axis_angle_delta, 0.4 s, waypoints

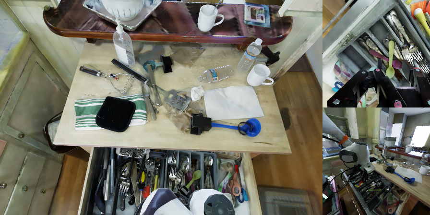R 326 -237 21, 5 1 -100, 64 77 4, 42. Camera 309 -111 802, 46 3 -89, 9 -100 1

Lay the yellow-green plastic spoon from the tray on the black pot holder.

position: 2.5 2.0 -10.0; rotation: -0.17 0.54 0.83 5.2; gripper: 4.1
